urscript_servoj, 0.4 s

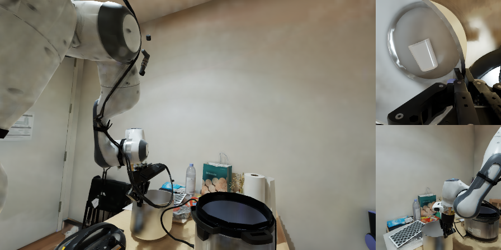R joints -3 19 19 -130 -21 158 -54, 562 158 168, 20 0 -98, -98 4 -20, 7. Camera -28 -304 484, 92 38 7, 38 -93 4
servoj([-0.0596, 0.3256, 0.3232, -2.2659, -0.3727, 2.7581, -0.9376])
rq_move(235)

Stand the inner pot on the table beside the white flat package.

servoj([-0.0195, 0.3056, 0.2701, -2.3532, -0.4547, 2.8553, -0.8511])
rq_move(255)
